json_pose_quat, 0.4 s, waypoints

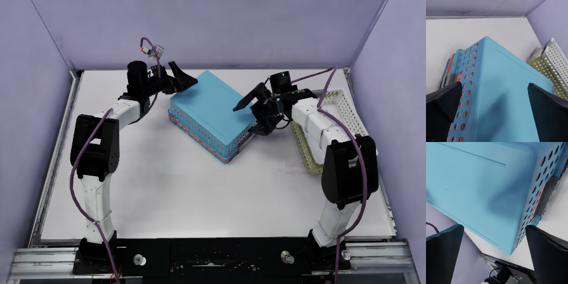R 414 -111 145, 43 44 -79, -54 -58 -61, 82. L 568 82 158, 65 -74 -16, -48 -57 66, 84. Camera -156 8 963, 51 -1 -86, -2 -100 1
{"right": {"position": [0.414, -0.111, 0.145], "rotation": [0.299, -0.880, 0.349, -0.124], "gripper": 0.082}, "left": {"position": [0.568, 0.082, 0.158], "rotation": [0.461, 0.762, -0.042, 0.453], "gripper": 0.084}}

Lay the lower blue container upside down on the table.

{"right": {"position": [0.420, -0.110, 0.129], "rotation": [0.307, -0.876, 0.349, -0.128], "gripper": 0.083}, "left": {"position": [0.565, 0.074, 0.139], "rotation": [0.464, 0.760, -0.049, 0.452], "gripper": 0.085}}
